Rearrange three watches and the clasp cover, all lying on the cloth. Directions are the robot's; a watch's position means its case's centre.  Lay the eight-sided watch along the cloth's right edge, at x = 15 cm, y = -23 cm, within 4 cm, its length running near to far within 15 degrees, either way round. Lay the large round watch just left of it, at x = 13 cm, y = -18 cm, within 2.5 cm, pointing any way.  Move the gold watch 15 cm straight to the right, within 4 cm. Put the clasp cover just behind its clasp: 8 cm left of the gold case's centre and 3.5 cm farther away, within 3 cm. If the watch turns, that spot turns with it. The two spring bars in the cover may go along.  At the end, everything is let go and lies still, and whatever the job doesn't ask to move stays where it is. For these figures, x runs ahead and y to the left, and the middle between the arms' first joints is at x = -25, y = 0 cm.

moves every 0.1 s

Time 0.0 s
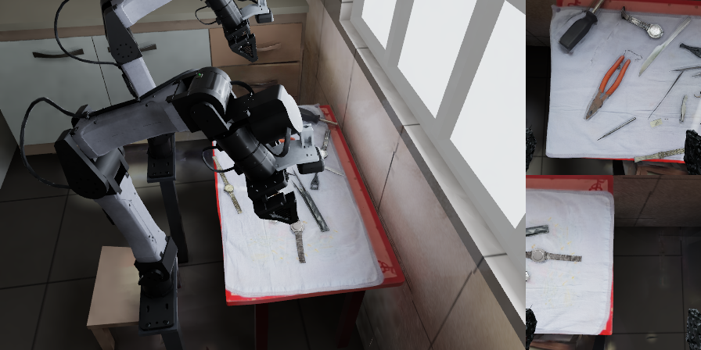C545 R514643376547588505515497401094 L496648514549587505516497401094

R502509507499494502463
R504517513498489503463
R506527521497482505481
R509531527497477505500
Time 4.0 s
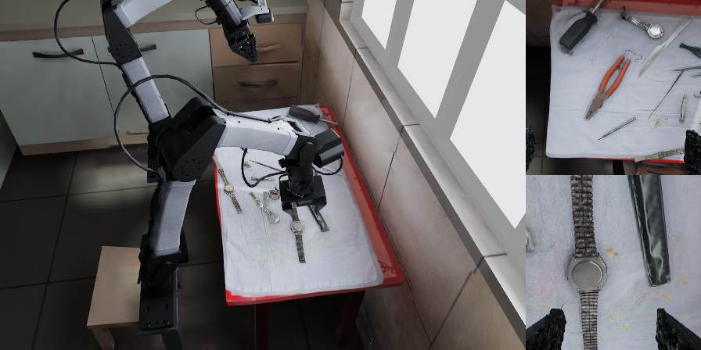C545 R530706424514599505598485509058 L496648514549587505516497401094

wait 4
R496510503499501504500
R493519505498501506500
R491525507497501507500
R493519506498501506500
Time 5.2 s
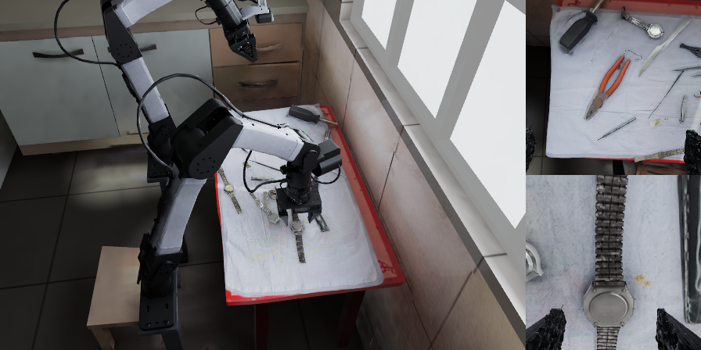C545 R526716426505600500599495512058 L496648514549587505516497401094

R499508500500503503500
R500506500500503502500
R501506499500503502500
R501505499500503502500
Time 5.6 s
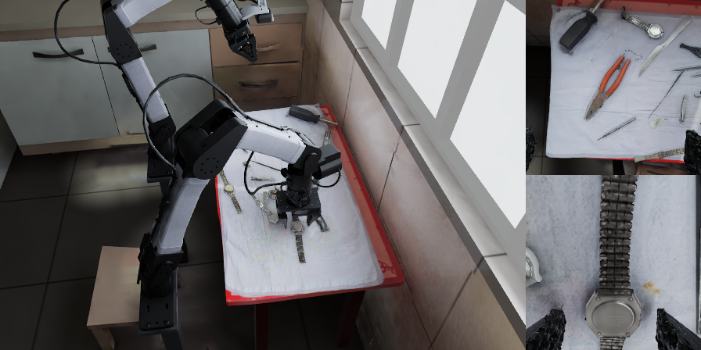C545 R526719425502600498599498512058 L496648514549587505516497401094

R501505498500503502500
R502503498501503501500
R502502498501503501500
R502502499501503501500
R502501500
R502501500
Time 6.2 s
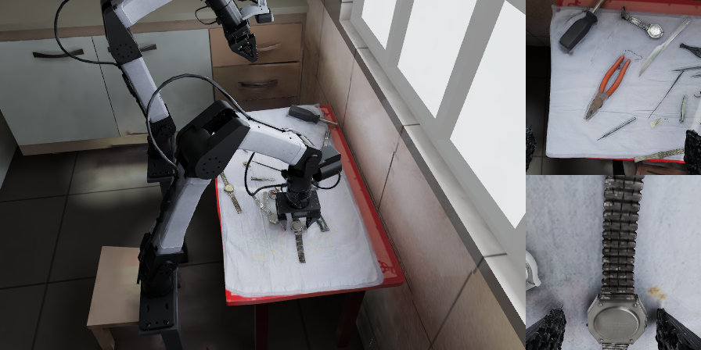C545 R525720425501600497599500512058 L496648514549587505516497401094

R502501499501503501500
R502500499501503500500
hold
hold
hold
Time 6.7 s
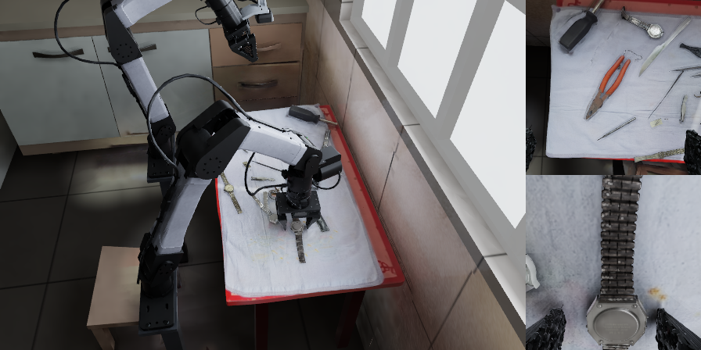C545 R525720425501600497599500511058 L496648514549587505516497401094

hold
hold
hold
hold
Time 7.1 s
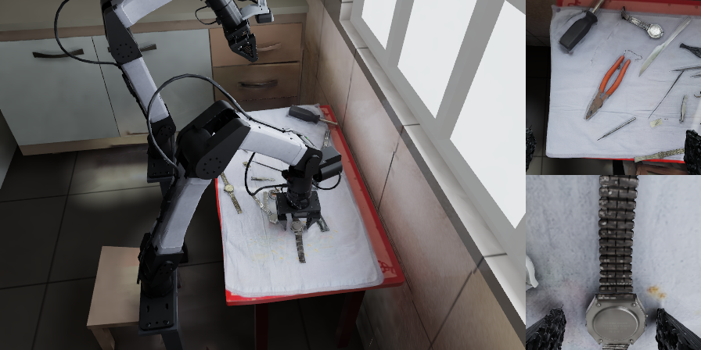C545 R525720425501600497599500510058 L496648514549587505516497401094

hold
hold
hold
R501500501500500500468
R501500501500500500468
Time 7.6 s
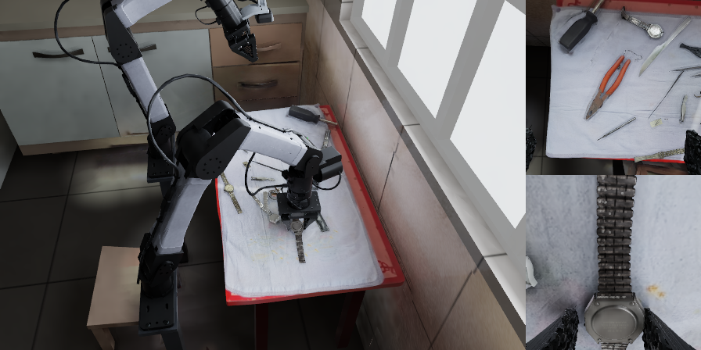C545 R526720425501600497600500510039 L496648514549587505516497401094

R501500501500500500484
R500501501500500500491
R500501500500500500491
R500501500500500500491
R500494500
R500488500
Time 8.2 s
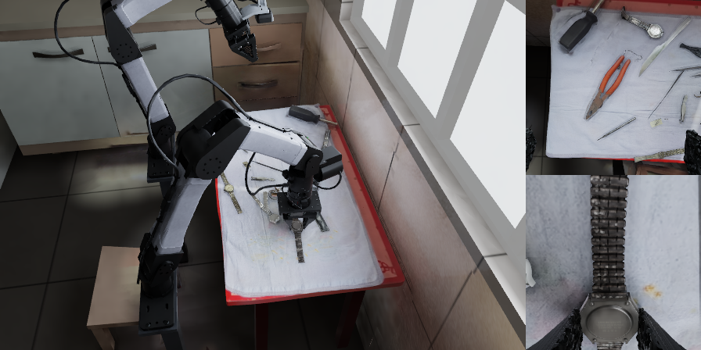C545 R526720425501600497600499510035 L496648514549587505516497401094

R499488500
R497491498
R493494497
R493494497
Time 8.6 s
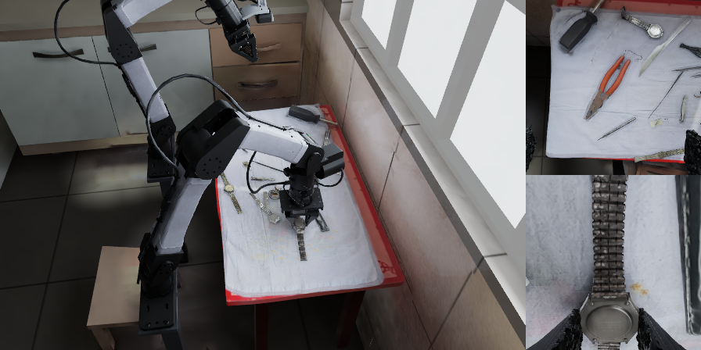C545 R527719426503600498599498510035 L496648514549587505516497401094

R493494497
R494494497
R495494497
R497495499
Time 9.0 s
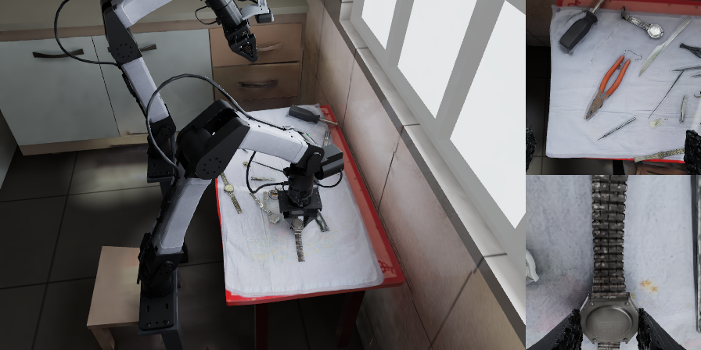C545 R526719425500600497600500510035 L496648514549587505516497401094

R499495500
R500495500
R501495501
R501495501
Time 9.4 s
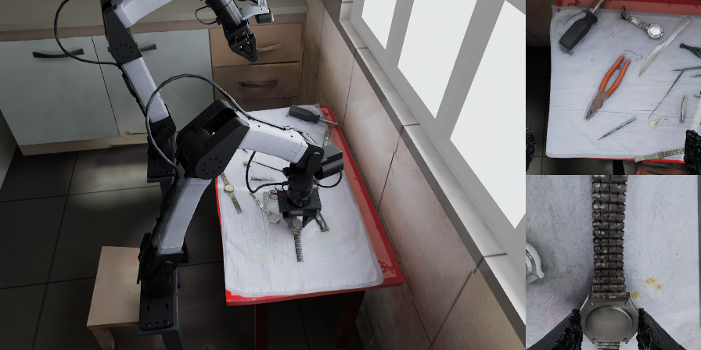C545 R526718425500600497600501510035 L496648514549587505516497401094

R501496501
R501498501
hold
hold
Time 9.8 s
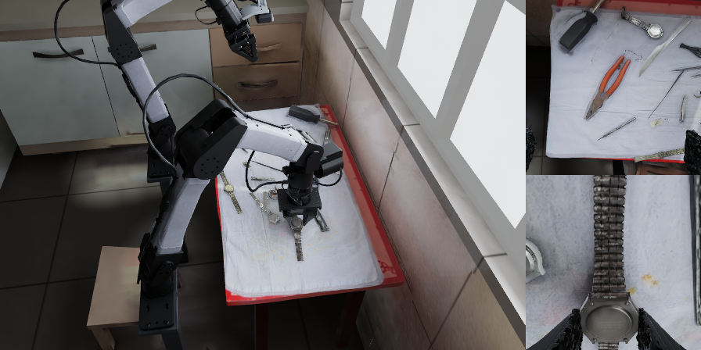C545 R526717425501600497600500510035 L496648514549587505516497401094

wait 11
R498501493500507500490
R495502485500514500490
R491502477500521500490
R489502471500525500490
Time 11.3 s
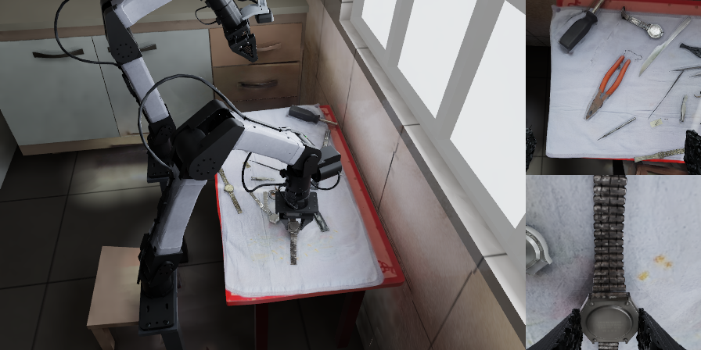C545 R524717422500600497600500501035 L496648514549587505516497401094

R491502471501527499490
R492502472501528499490
R492503473501528499490
R492503474501529499490
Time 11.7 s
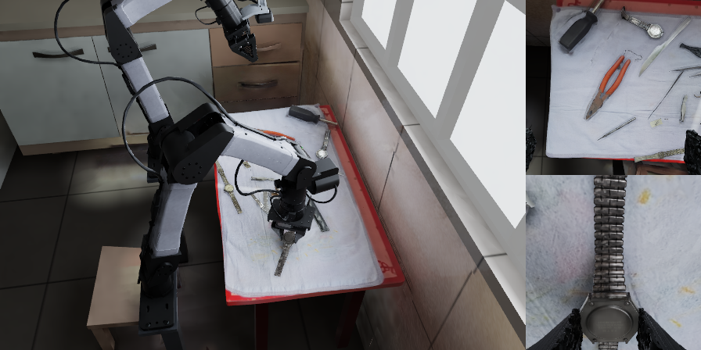C545 R520717412499600497597500474035 L496648514549587505516497401094

R492504475501529499490
R493503476501529499490
R497503477501529499490
R500503478501528499490
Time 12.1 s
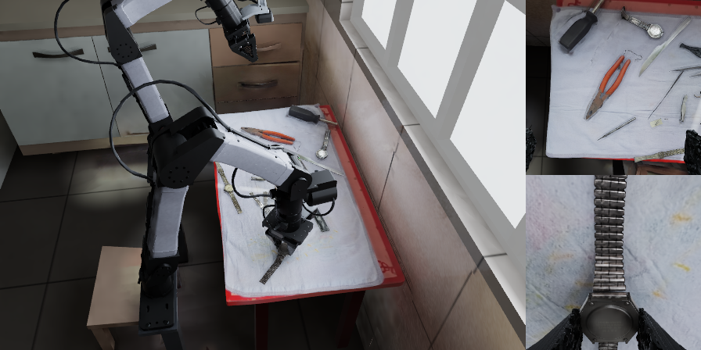C545 R517717403498600497583500445035 L496648514549587505516497401094

R508504480501528499490
R514504482501528499490
R523504485501529499490
R532503488501529499490
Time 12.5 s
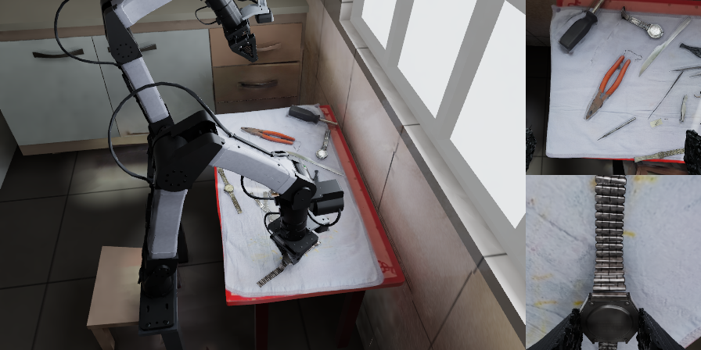C545 R522716397500600498565498424035 L496648514549587505516497401094

R538505489500529500490
R535509488500528503490
R528511486500527505490
R522511486500525506490
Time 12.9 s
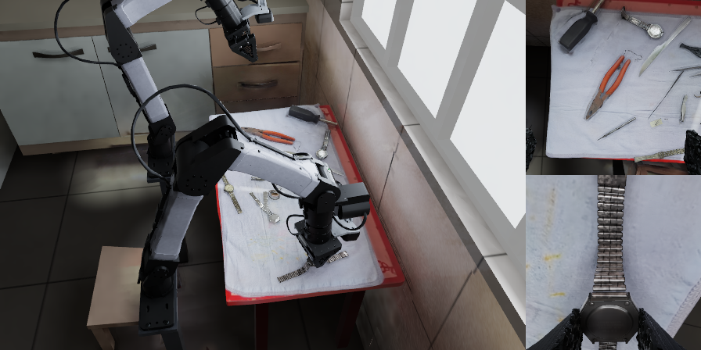C545 R535715394504600499542497409035 L496648514549587505516497401094

R514511488500521506490
R509512489500518506490
R506513491500515506490
R506514491500513506490
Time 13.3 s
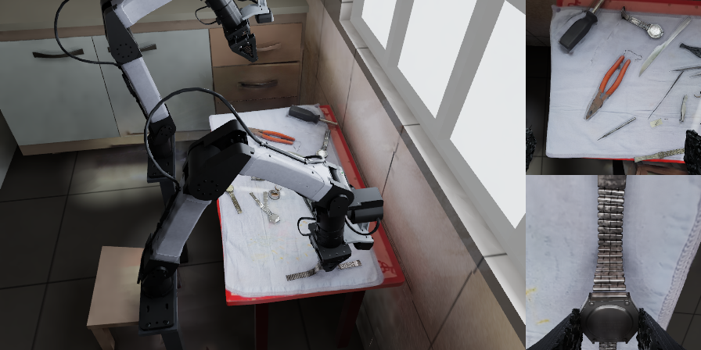C545 R540714392503600499528498404035 L496648514549587505516497401094

R505514492500512506490
R502514493500509506490
R500516494500507506490
R499519495500506506490
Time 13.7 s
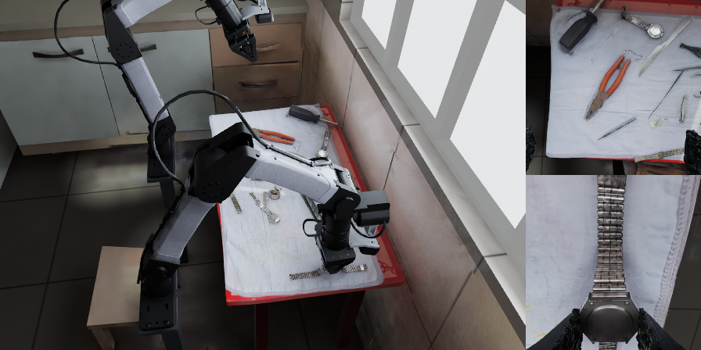C545 R543715391503600499518498402035 L496648514549587505516497401094

R498519495500505505490
R498519496500503505490
R498518496500502504490
R498518497500502504490
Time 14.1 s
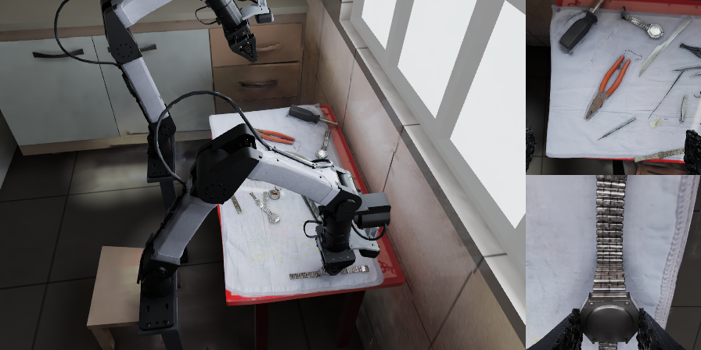C545 R543716391502600499516499401035 L496648514549587505516497401094

R498518497500502504490
R498518497500501504490
R498518497500501504490
R498517497500501504490
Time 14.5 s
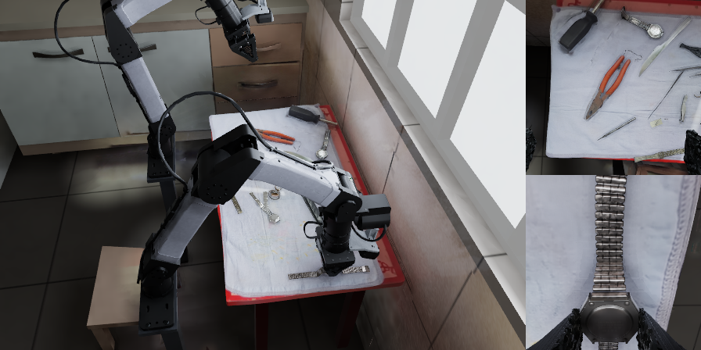C545 R542717390500600499516499401035 L496648514549587505516497401094

R499515497500501503490
R500508498
R502502500
hold
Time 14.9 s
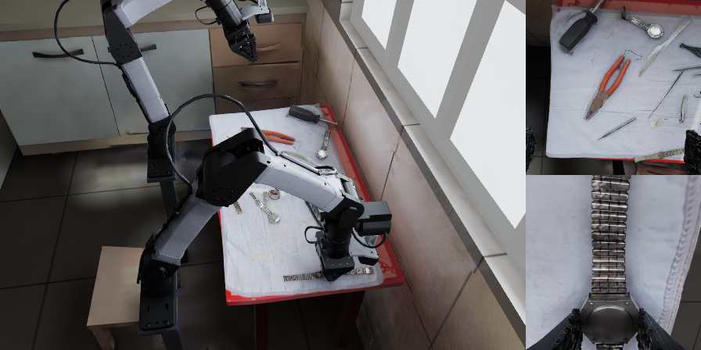C545 R542720390498600498515499401035 L496648514549587505516497401094

hold
hold
hold
hold
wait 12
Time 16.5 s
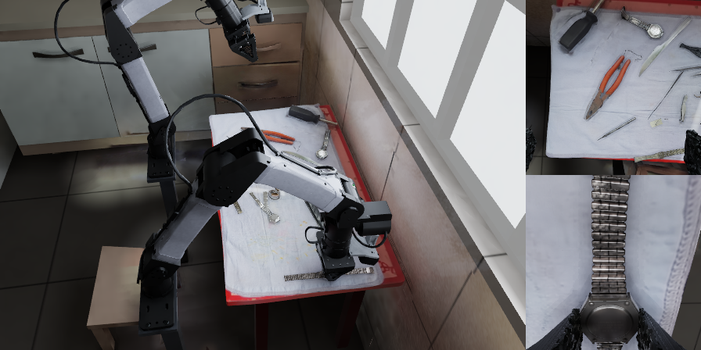C545 R542720390498600499515499401035 L496648514549587505516497401094

hold
hold
hold
hold
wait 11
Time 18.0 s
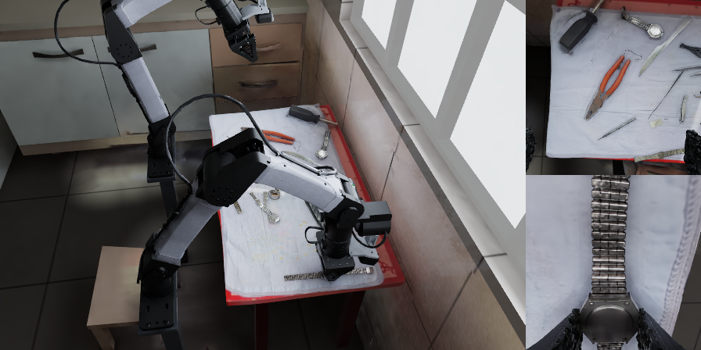C545 R542720390498600499515499401035 L496648514549587505516497401094

hold
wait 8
R500500500500500500517
R500500500500500500517
R500500500500500500512
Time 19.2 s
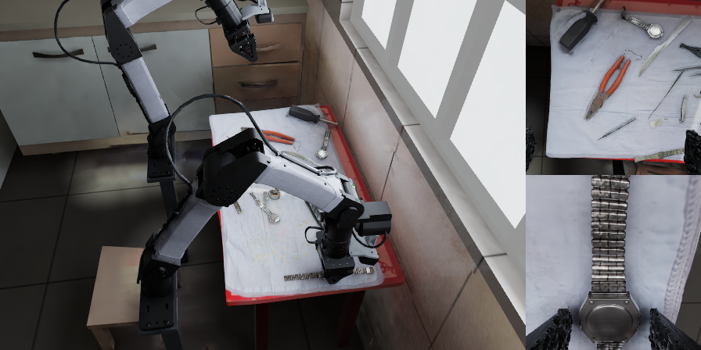C545 R542720390498600499515499401050 L496648514549587505516497401094

hold
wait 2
R500489502500499500507
R500477505500498499507
R501471518500494496500
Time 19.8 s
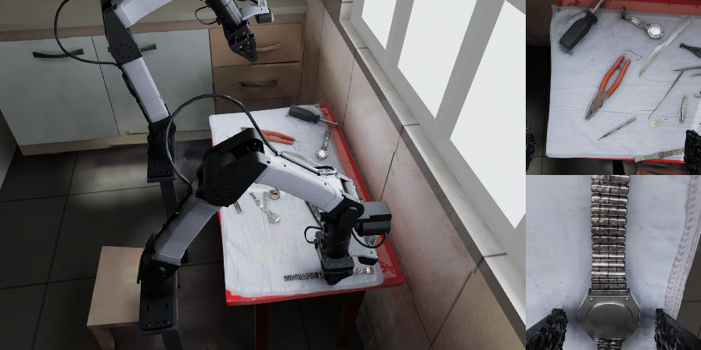C545 R541720390497600499515499401056 L496648514549587505516497401094

R504465530501490493500
R506467529501491492500
R507470535502489490500
R508476537502488489500
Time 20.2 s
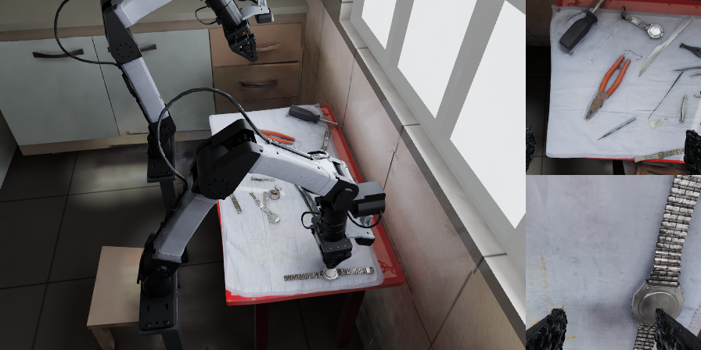C545 R541716399501600499524499403056 L496648514549587505516497401094

R509480538502487488500
R511481545503485486500
R512483547504484484500
R512483543505485485500
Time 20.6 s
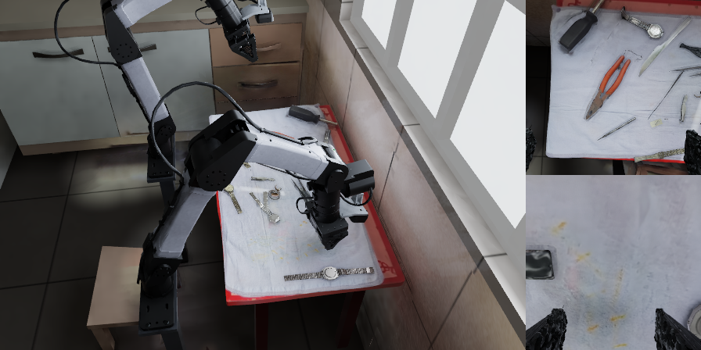C545 R541714410507600501535499406056 L496648514549587505516497401094

R513483545505485484500
R515482547506484484500
R515481546507484484500
R514481549508484484500
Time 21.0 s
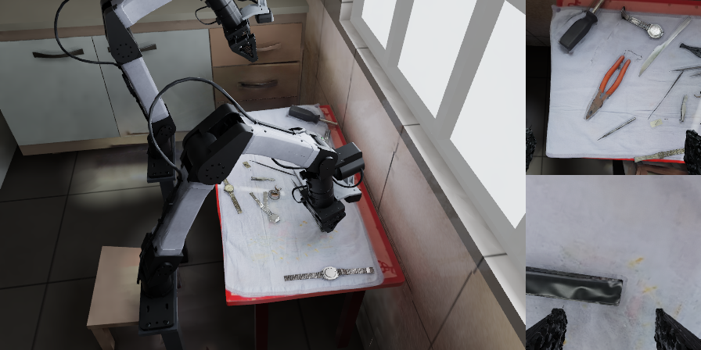C545 R542714424516599507549498413056 L496648514549587505516497401094

R515481550508484484500
R514481549508484485500
R514482551509483485500
R515483553509483485500
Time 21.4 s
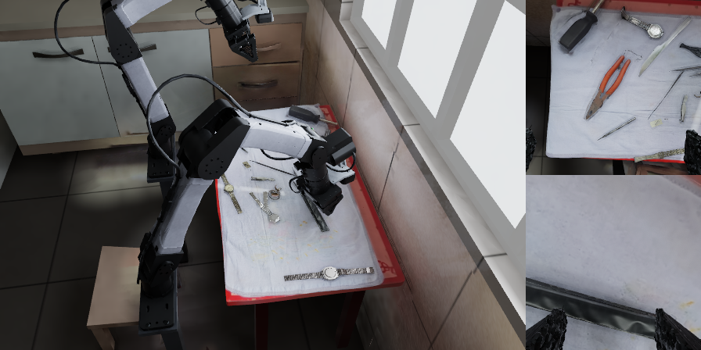C545 R542713435522597514559498420056 L496648514549587505516497401094

R516483552509484485500
R516484555510483486500
R518486557511483486500
R519488556511483486500
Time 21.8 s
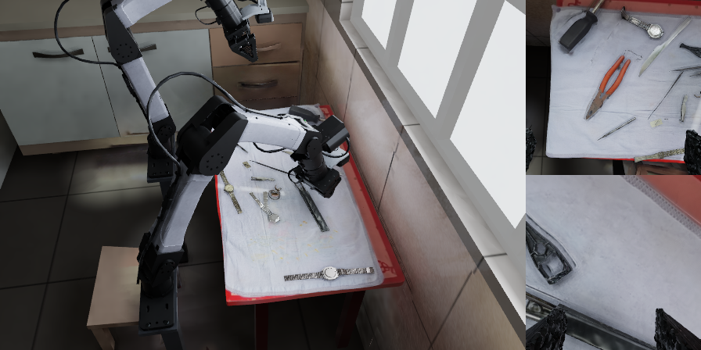C545 R543711448527593524570498429056 L496648514549587505516497401094

R517489557511483487500
R516488559512482487500
R516486558512483487500
R515486559513483487500
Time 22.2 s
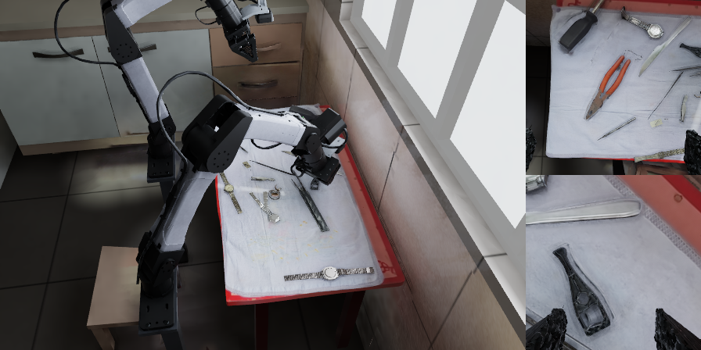C545 R544711461529589535579498439056 L496648514549587505516497401094

R515486561513483488500
R514486559513483488500
R513486555512484489500
R511486548511486490500
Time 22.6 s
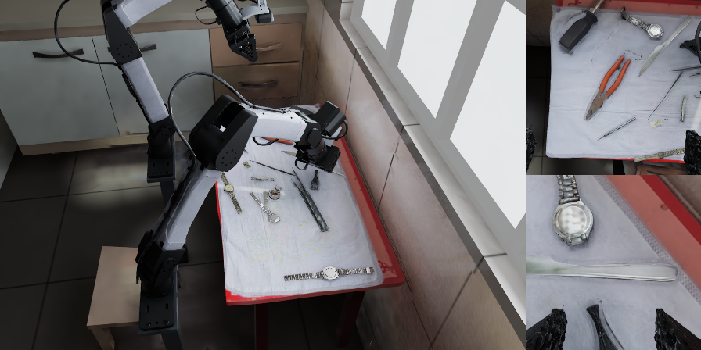C545 R546711475528585546587499450056 L496648514549587505516497401094

R511486543511487491500
R510486537510489491500
R508487533509490492500
R508488530508491492500
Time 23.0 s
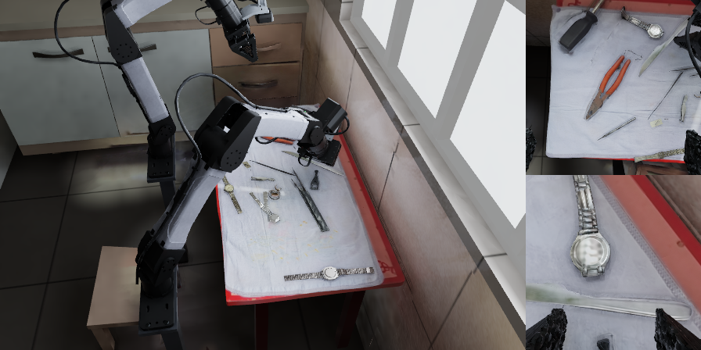C545 R547710482526581552590499457056 L496648514549587505516497401094

R508488529508492492500
R508489528507493492500
R508489528507493493500
R508488528507493493500
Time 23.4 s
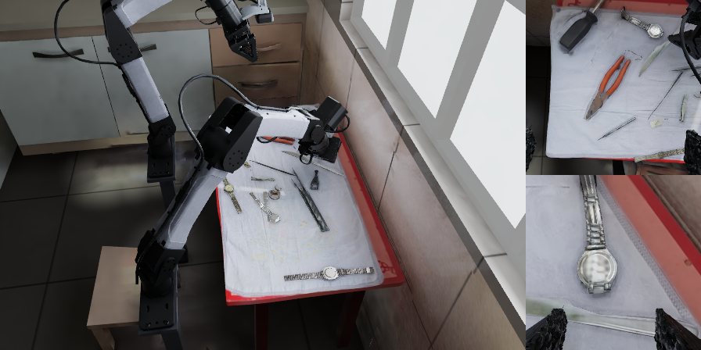C545 R547710486525579556592499461056 L496648514549587505516497401094

R507489525507493493500
R506490520506494493500
R505491518505495494500
R506491518505496494500
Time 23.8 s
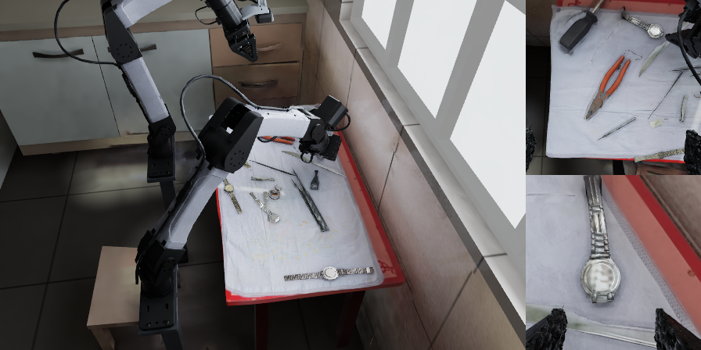C545 R548709487524579557593499462056 L496648514549587505516497401094

R506491517505496494500
R506491517505496494500
R505492515505497494500
R504493510503498496500
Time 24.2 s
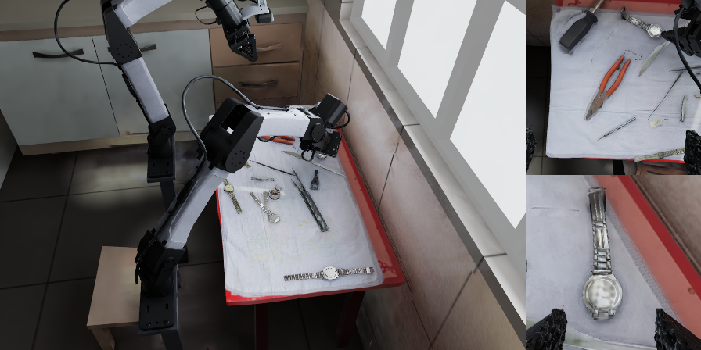C545 R548708491525576560594497465056 L496648514549587505516497401094

R503495505502499497500
R503497502
hold
R500501498
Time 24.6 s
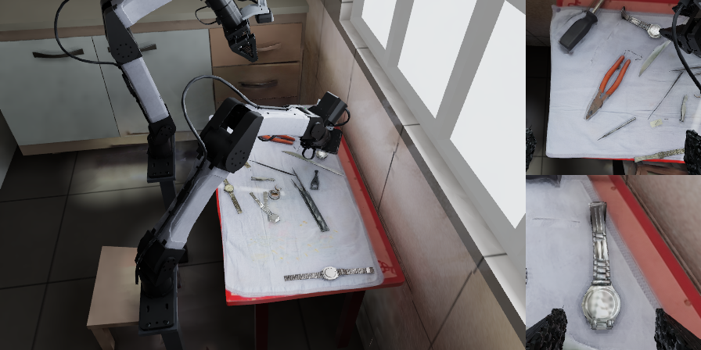C545 R549707492526574562594495466056 L496648514549587505516497401094

R500501498
R500502498
R500502498
R500502498
R500502498
R500502498
R500502498
R500501498
R501511506498501502500
R501518512497502503500
R502522516497503504500
R497518512496503504500
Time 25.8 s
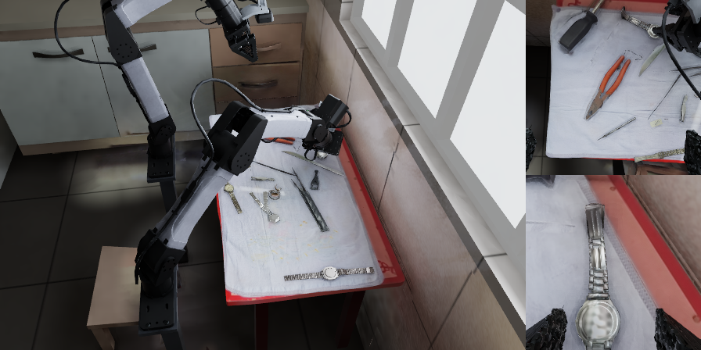C545 R550712496525574562594496466056 L496648514549587505516497401094

R495515505495503504500
R496512499495503504500
R498512497495504504500
R498514496495504504500
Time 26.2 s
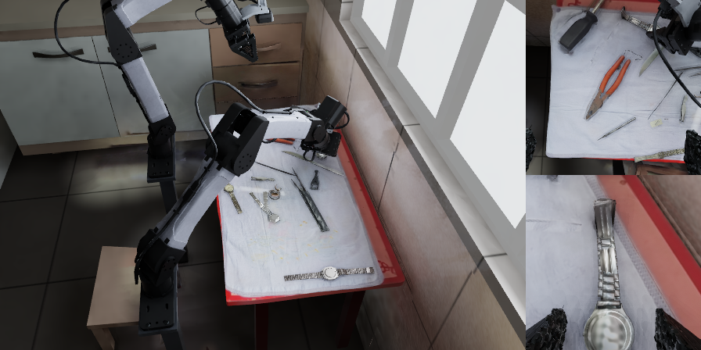C545 R549715498524576561594497467056 L496648514549587505516497401094

R498514495495504504500
R497513494495503503500
R497511493495503503500
R497510493496503503500
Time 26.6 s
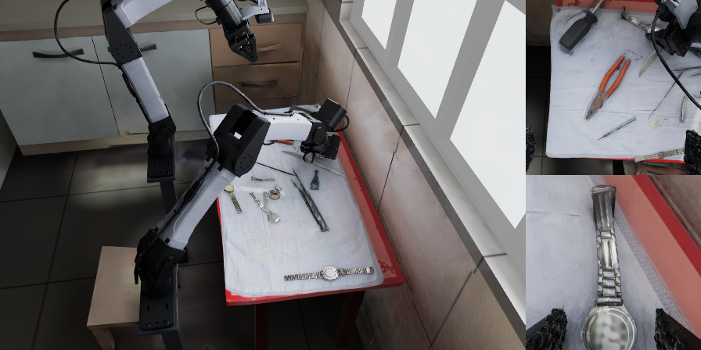C545 R549717498523577560594498466056 L496648514549587505516497401094

R497511493495503503500
R496512492495503503500
R496512492495503503500
R496512492495503503500
R497512492495503503500
R496512492495503503500
R496511493495503503500
R496510494496502503500
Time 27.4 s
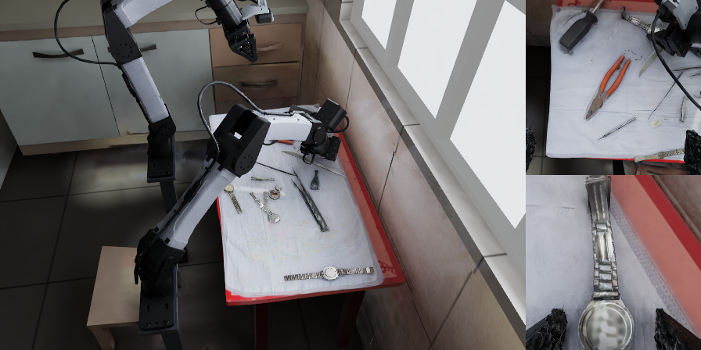C545 R549718496523578558593498464056 L496648514549587505516497401094

R496508496497501502500
R497505498
R498501500
R499499502
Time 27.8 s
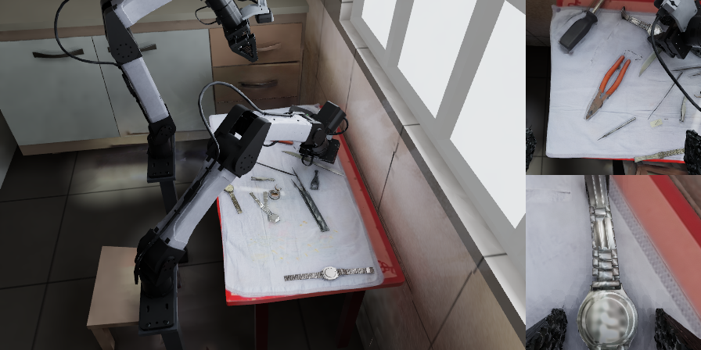C545 R549720495523580556593499464056 L496648514549587505516497401094

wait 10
R502499499
R502499499
R502499499
R502499499
R502499499
R502499499
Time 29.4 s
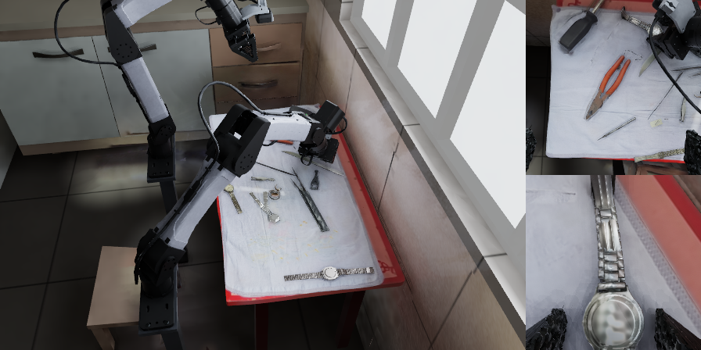C545 R548720496522580556593499464056 L496648514549587505516497401094

R502499499501500500469
R502499499501500500469
R502499499501500500483
R501500499500500500491
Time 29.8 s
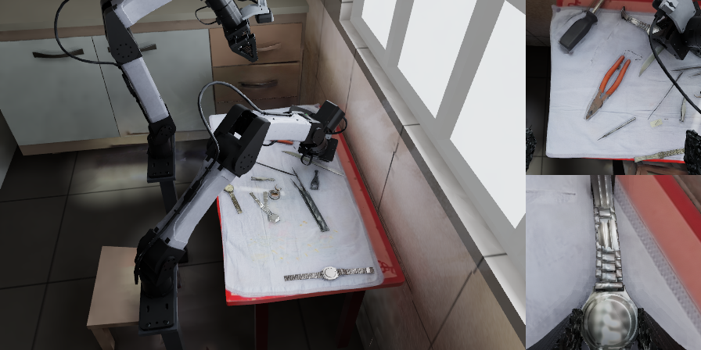C545 R548720496522580556593499464035 L496648514549587505516497401094

R501500500500500500491
R500500500500500500491
R500493501
R500487501
R501476502502500499490
R502466505503500498490
R503454509505500497490
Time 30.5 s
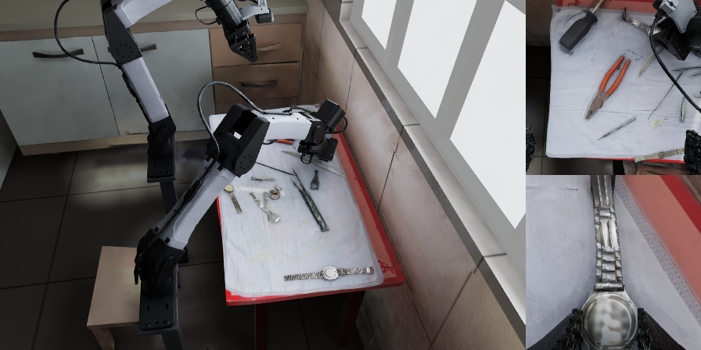C545 R547719495521581554593500464035 L496648514549587505516497401094

R504442512507500496490
R504435511509500495490
R502431509509500495490
R500426505510500495490
